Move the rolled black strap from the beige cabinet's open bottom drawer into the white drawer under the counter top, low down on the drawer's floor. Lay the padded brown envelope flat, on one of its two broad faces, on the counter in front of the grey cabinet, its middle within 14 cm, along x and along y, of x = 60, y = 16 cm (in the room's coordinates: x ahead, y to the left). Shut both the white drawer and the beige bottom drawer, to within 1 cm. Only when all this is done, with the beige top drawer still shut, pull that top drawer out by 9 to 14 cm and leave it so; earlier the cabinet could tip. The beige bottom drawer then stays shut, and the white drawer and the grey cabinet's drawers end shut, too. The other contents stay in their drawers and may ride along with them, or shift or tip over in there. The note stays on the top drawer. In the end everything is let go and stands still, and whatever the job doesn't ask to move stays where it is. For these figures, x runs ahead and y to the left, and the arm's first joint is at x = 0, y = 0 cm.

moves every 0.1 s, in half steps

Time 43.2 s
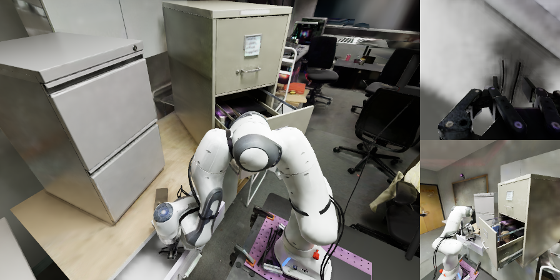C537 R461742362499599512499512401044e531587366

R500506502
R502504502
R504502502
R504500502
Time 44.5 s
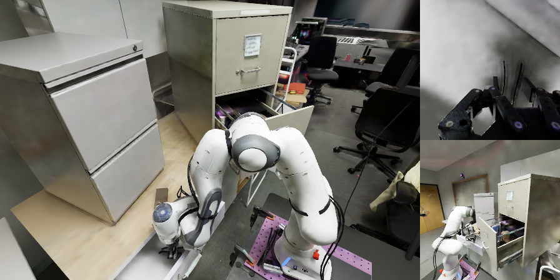C537 R461742362501599512498512401044e532586366

R504384496502498500500
R508334498506496500500
R520306500508494502500
R560330480512492502489
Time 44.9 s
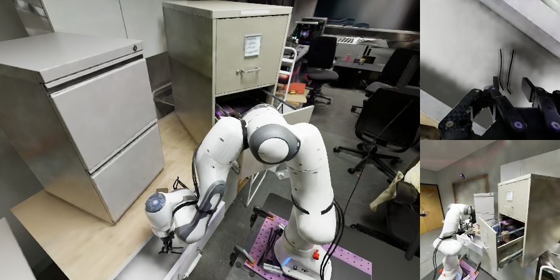C537 R459722360501599513497513401043e542578363

R594366462516492500489
R636420434518492500477
R660456416520492500485
R668478408524496502473
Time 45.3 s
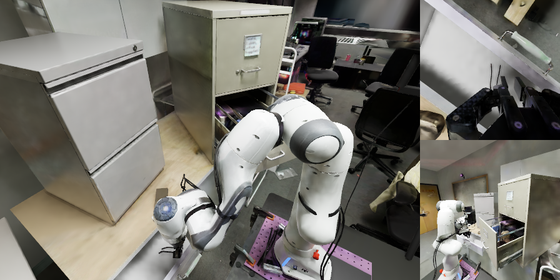C537 R475711349502598521501521402019e558568353

R666484408526496504484
R626516438528498506483
R586546466532498508491
R542586494532498508500
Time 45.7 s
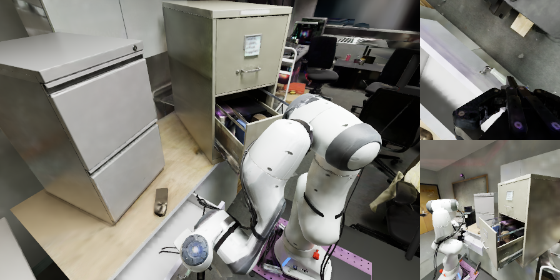C537 R494714338500593536502535407000e565566347

R512620502530500504500
R488618504520500500500
R468604502514500498500
R452572508508500500500
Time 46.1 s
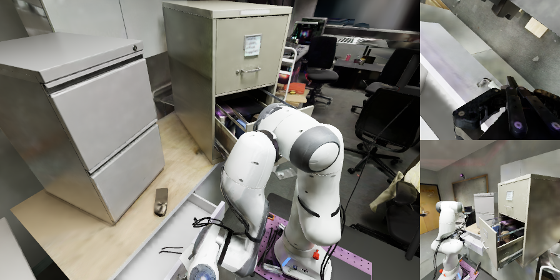C537 R495728340500588547502547412000e550572350

R444546514
R438526520504496502500
R436516524504494504500
R428514530506490502500
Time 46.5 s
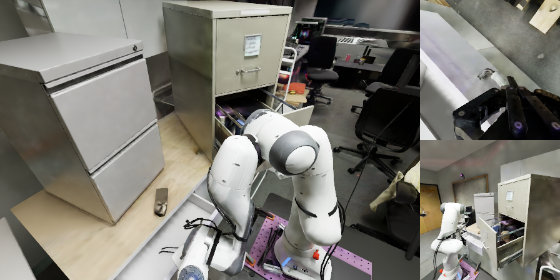C537 R488731344500587549501549413000e542576352

R422514536508488502500
R406514548510484502500
R390514556512482500500
R382514560512482500500
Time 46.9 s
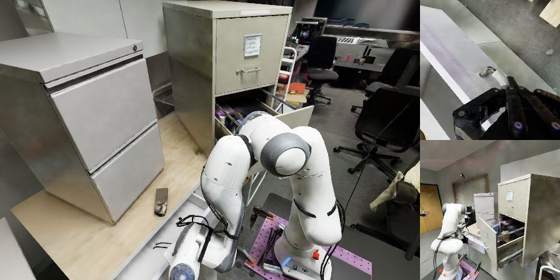C537 R479731350497585553503553415000e538579353

R378516560512482500500
R376518560512482500500
R376518560512480500500
R376518558512480500500
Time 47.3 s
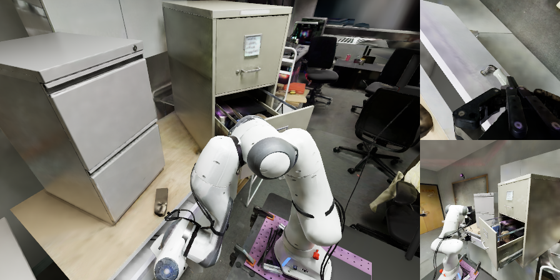C537 R465731359495582558507558419000e533583355

R374518556514480500500
R374518556514480500500
R374518556514478500500
R402518538510482500500
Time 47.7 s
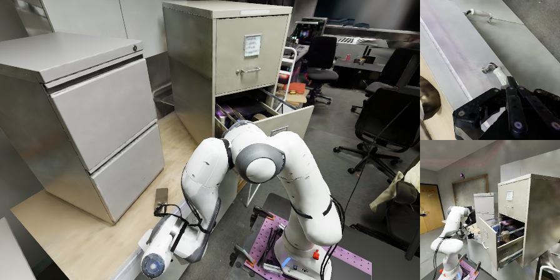C537 R451731368491578562510563423000e528588356

R430518522506484500500
R454518508504488500500
R470518500502488498500
R476518498502488498500
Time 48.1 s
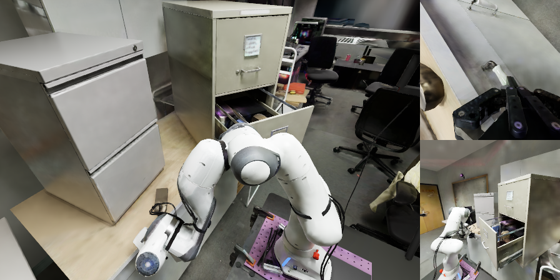C537 R447731370490577563511564424000e526591357

R478518498502488498500
R478520500500490500500
R478520500500492500500
R478520500498492500500
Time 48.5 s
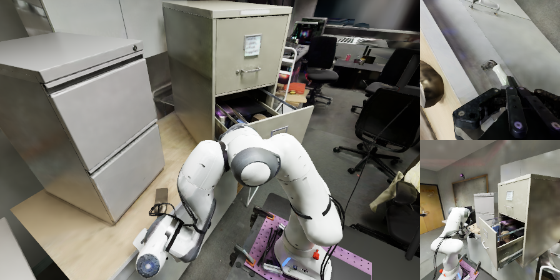C537 R447731370490576564513565425000e526591356

R478520500498494500500
R478520500498494500500
R478520500498494500500
R478520500498494500500
R478520500498494500500
R500488468
R522456434
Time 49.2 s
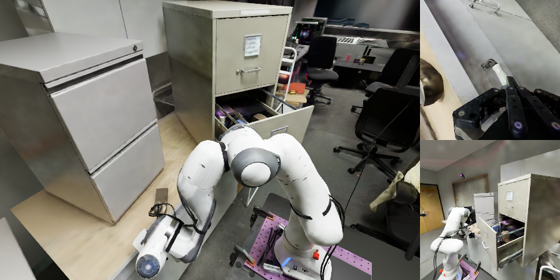C537 R446730368489576564514565425000e527590356

R540408442488500500500
R562362462482506500500
R576318514476512498500
R584296552470514498500
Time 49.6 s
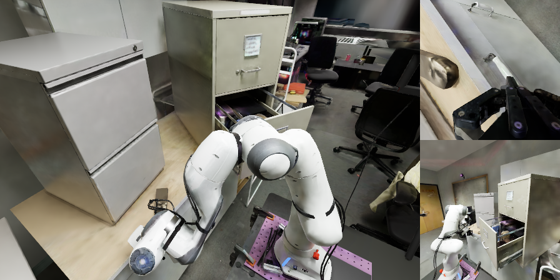C537 R448714362491582557511558419000e537581354

R590292572466514500500
R596296578464514500500
R606306568466514502500
R612316556468512502500
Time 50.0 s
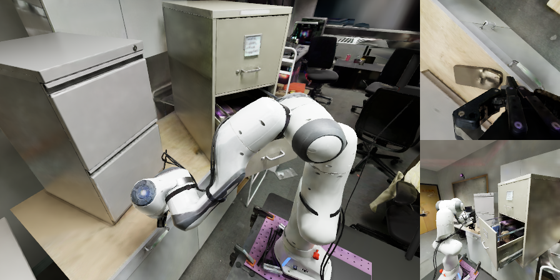C537 R456684374497591541503541409000e562567354

R626330546470512502500
R640338544472512500500
R656350536474512500500
R666358530476512500500
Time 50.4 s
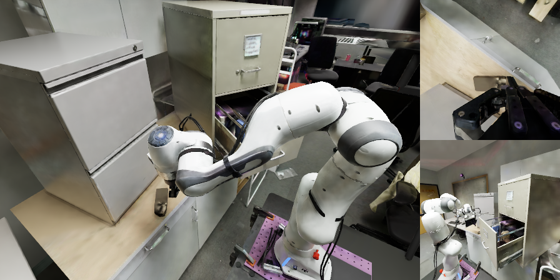C537 R471659383499596528497528404000e586563347

R678370520478510500500
R686378514478508502500
R690384508478508502500
R692388504478508504500
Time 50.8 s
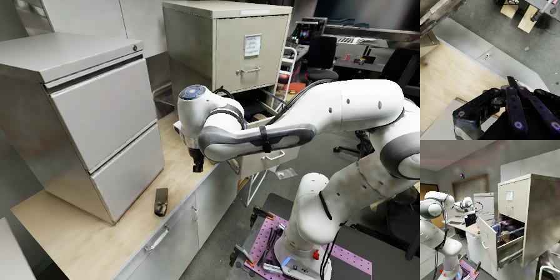C537 R495637388502598518491518402000e608566341

R690390504478508504500
R686394504478508504500
R676406512484506504500
R666416520490502504500
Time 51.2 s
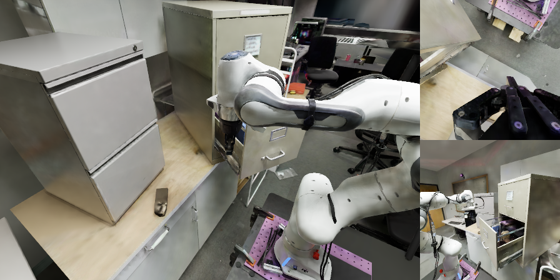C537 R521620391502600509487509401000e626574335

R652444536504496502500
R646466554516492500500
R640486568528488498500
R638502574532486498500
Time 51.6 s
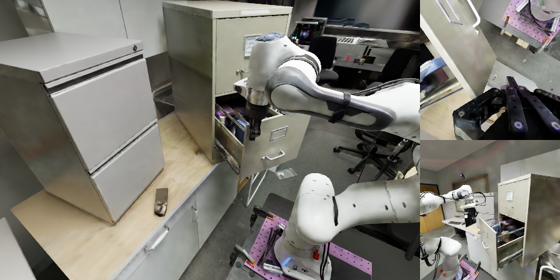C537 R542612401502599517490517402000e636582330

R622512570532484498500
R606518566530484500500
R570520558526484502500
R538520554522486504500
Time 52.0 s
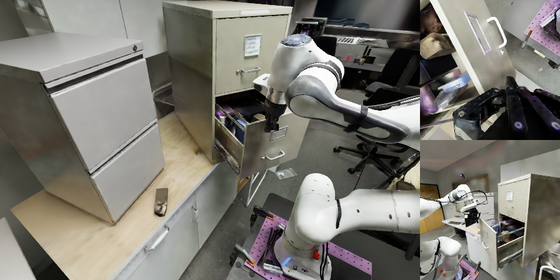C537 R557611412502595530497530405000e644590326

R516520552518486506500
R506520554516486504500
R496518560518486506500
R490518564518484506500
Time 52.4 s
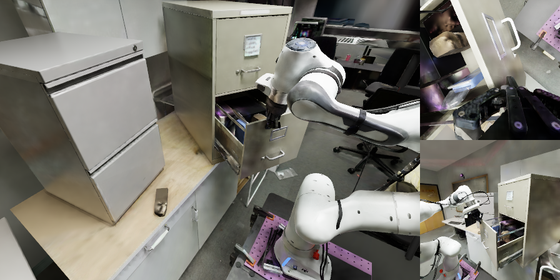C537 R558612418499593535502535407000e646592327

R474514584524482508500
R462512604528480508500
R452512616530480508500
R444512622530478508500
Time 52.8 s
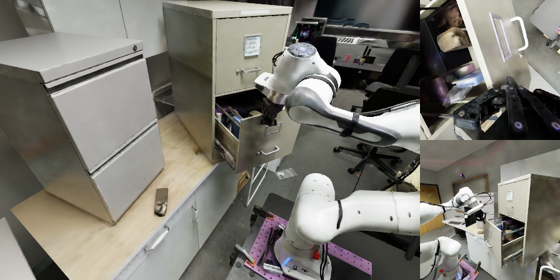C537 R555612429493589544508545411000e647592328

R440510622530478506500
R438510622530478506500
R438510618530478506500
R440510616528478506500
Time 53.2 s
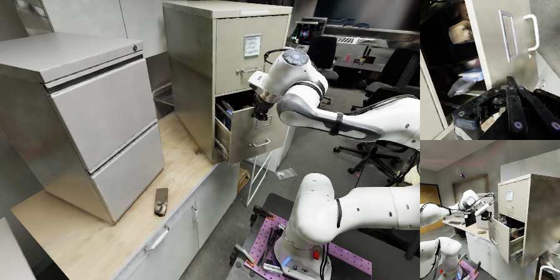C537 R548613444486583555514556419000e645589333

R440510614528478506500
R440510610526478504500
R440510610526478504500
R438510608526478504500
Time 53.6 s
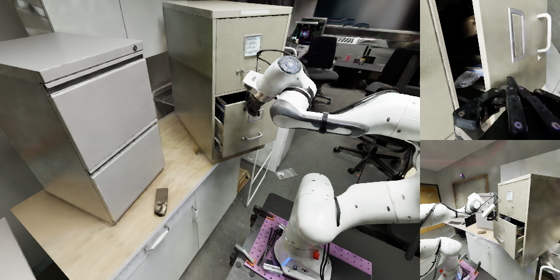C537 R541613459478574563520567428000e642585339

R438510608524478504500
R436508610524478504500
R434508610524478504500
R434506610524478504500
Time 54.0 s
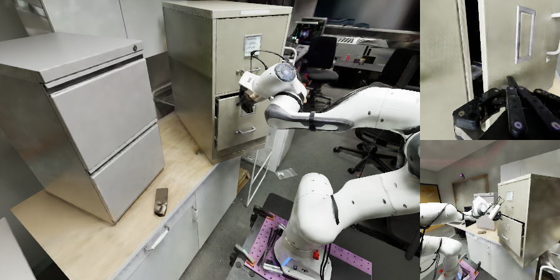C537 R534613473469566569524575439000e638580345

R448506582516484502500
R462506554510490500500
R472502528506494500500
R500500500500500500500
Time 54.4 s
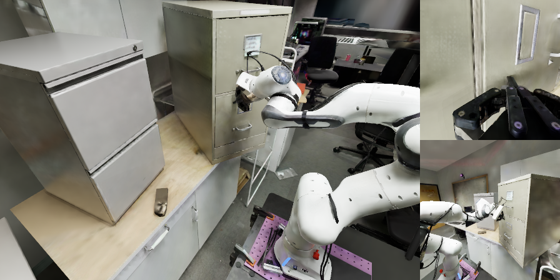C537 R532614479467563570526578443000e634577350

hold
hold
hold
R522480474506498502514
R544460448510498504512
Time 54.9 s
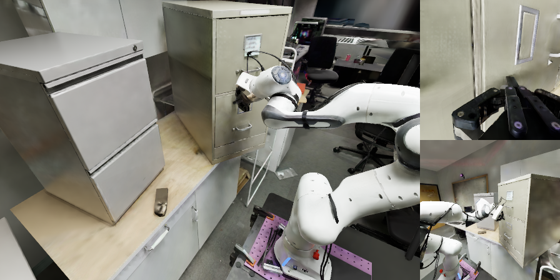C537 R532614478467563571526578443008e635577348

R564432434516496506519
R576414424516496508509
R574400432516494508515
R568390444514494510506
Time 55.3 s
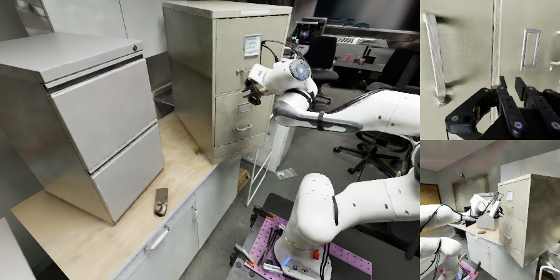C537 R543599473466555577524584451026e642584340

R560380462510492510511
R554370478508494508505
R544374492508494506510
R532382502506494506505
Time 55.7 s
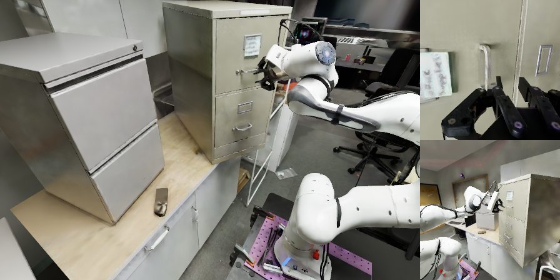C537 R553579473464548580521588457036e647590337

R506432514502492504500
R486474522500492502500
R468512532496492502500
R460530542496494500500
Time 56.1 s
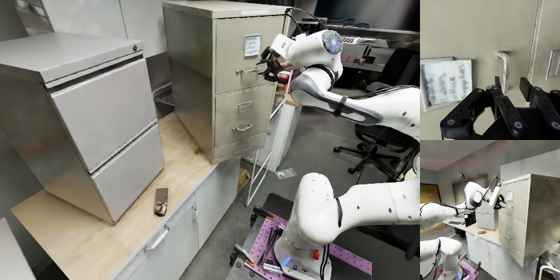C537 R554573477463547580520588458038e647589341

R456532548
R458530550
R466518536
R476508520
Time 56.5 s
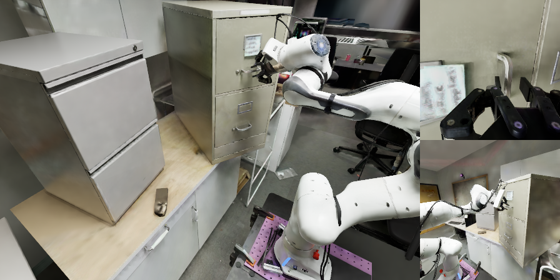C537 R550578483463548579522588457038e644585345

R482500508
R486496500
R488498498502496506462
R488500498502496506462
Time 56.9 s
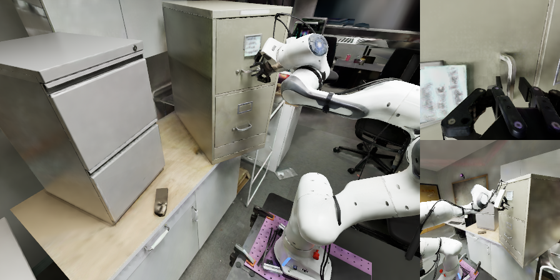C537 R550577484463548580522588457030e643584346

R488502498500498504465
R490504496500498504475
R494504496500500502486
R494502496500500502488
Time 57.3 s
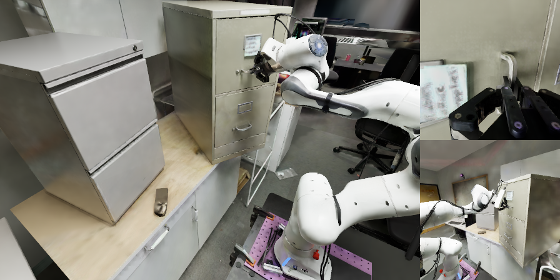C537 R549577484462547579521588458012e643584346

R494502496500498502488
R494502496500498502488
R494502496
R494502496
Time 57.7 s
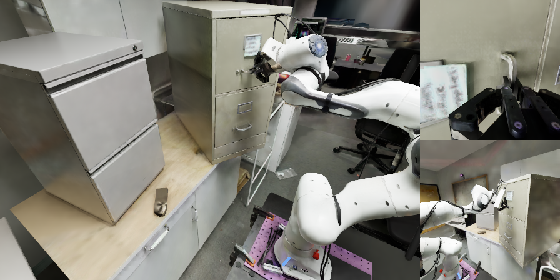C537 R549577484462547580521588458012e643584346

R494502496
R494502496
R494502496
R494502496
R494502496
R506502472
R518502448
R530502422
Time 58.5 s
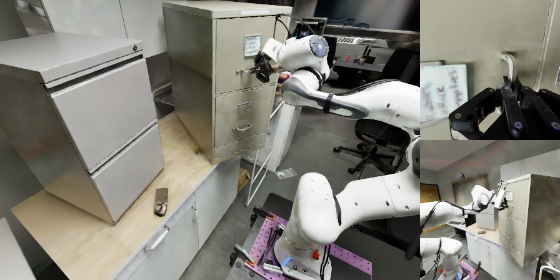C537 R549577484461546580520589458012e644585345

R542502400
R550502382
R556502374
R558502370
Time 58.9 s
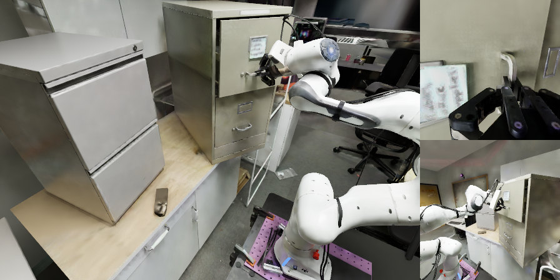C537 R554577474461546580520589459012e649592339

R558502370
R556502372
R556502374
R544502400
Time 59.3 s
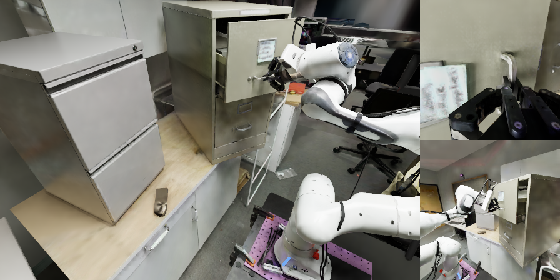C537 R560577461461546580520589458012e654602330

R532502426
R514502462498498498525
R500502490498500496525
R496502496496500496524
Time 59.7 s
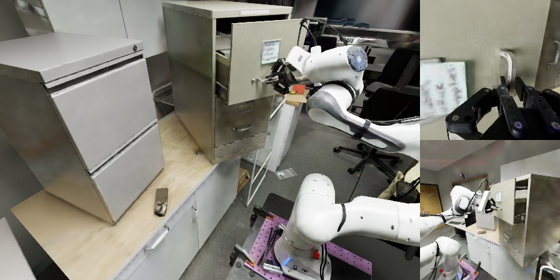C537 R561578456459545579519589459027e656607328

R504500502498502496515
R512498504498504496505
R516498506498504496500
R518498506498506496500
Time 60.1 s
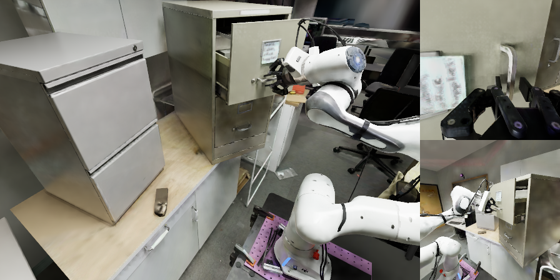C537 R559578456458545579520589459037e656606328

R520498506498506496500
R520498506498506496500
R518496506498504494500
R514496506498504494500
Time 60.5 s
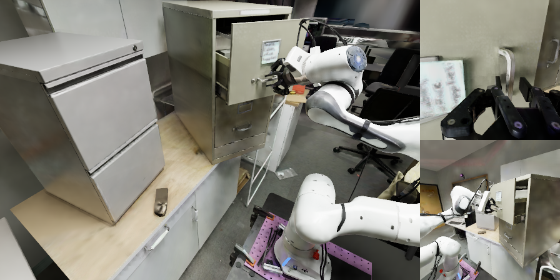C537 R561578456460546579519589458037e656606327

R508496504
R504498504
hold
hold
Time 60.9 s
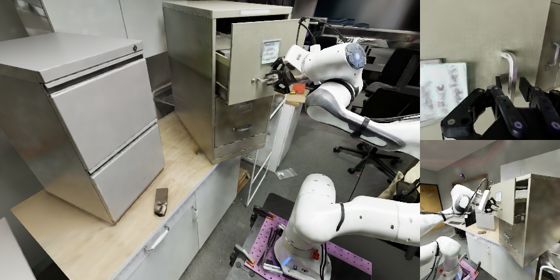C537 R561577457462547580520588458037e654604326

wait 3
R498500496
R498500496
R498500496
hold
hold
R510486472
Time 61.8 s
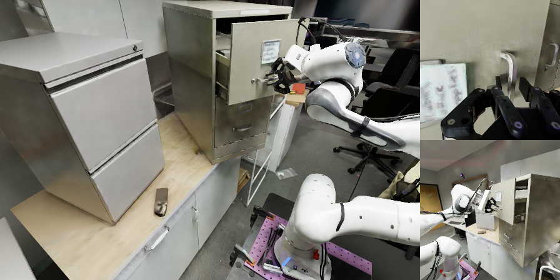C537 R562578457462548579521588457037e654604326

R524472450
R536458430
R544452422
R534468444
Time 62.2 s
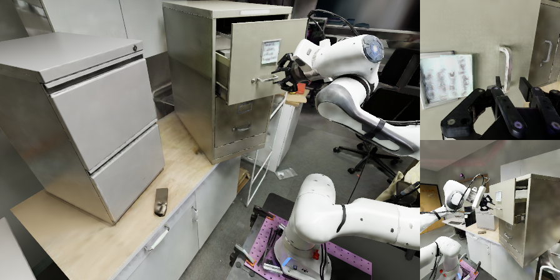C537 R565571447461548579521588457037e656609324

R524486468
R512500490
R506506500
R502506502
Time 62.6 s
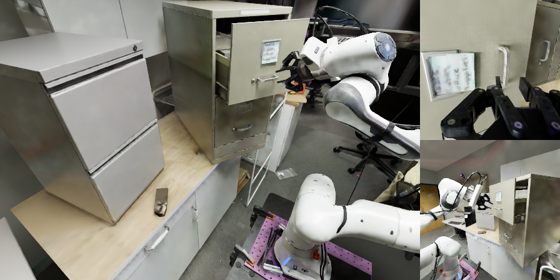C537 R567570445460547579521588458037e657612322

R502506502
R502506502
R502506502
R502506502
R502504502
hold
